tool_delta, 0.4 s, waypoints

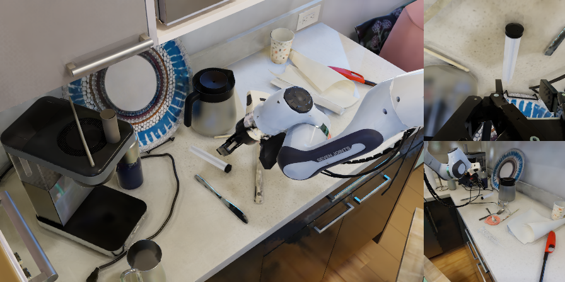R 43 990 928, -45 82 35, -61 0 -79, 50. Camera 1100, 0 72 69, 100 0 0

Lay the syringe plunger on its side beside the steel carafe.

R498501502500500500501
